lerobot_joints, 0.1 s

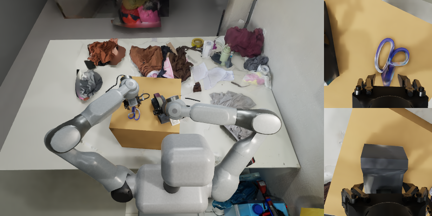R joints 77 62 -78 113 2 25 -65, 438 36 403, 49 19 -85, -37 93 -1, 89. L joints 85 57 -66 -102 -26 -29 69, 460 215 385, 17 6 -98, -33 94 0, 54. Camera -101 27 1352, 50 1 -87, -1 -100 -2
{"right_j1.pos": 77.2, "right_j2.pos": 61.6, "right_j3.pos": -77.8, "right_j4.pos": 113.0, "right_j5.pos": 2.3, "right_j6.pos": 25.0, "right_j7.pos": -65.1, "right_grip.pos": 100, "left_j1.pos": 85.3, "left_j2.pos": 56.9, "left_j3.pos": -66.5, "left_j4.pos": -102.0, "left_j5.pos": -26.4, "left_j6.pos": -29.4, "left_j7.pos": 69.4, "left_grip.pos": 61}

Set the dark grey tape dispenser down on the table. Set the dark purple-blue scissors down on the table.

{"right_j1.pos": 77.1, "right_j2.pos": 61.6, "right_j3.pos": -77.9, "right_j4.pos": 113.0, "right_j5.pos": 2.2, "right_j6.pos": 24.8, "right_j7.pos": -65.0, "right_grip.pos": 100, "left_j1.pos": 85.6, "left_j2.pos": 56.9, "left_j3.pos": -66.3, "left_j4.pos": -102.2, "left_j5.pos": -26.2, "left_j6.pos": -29.3, "left_j7.pos": 69.2, "left_grip.pos": 60}
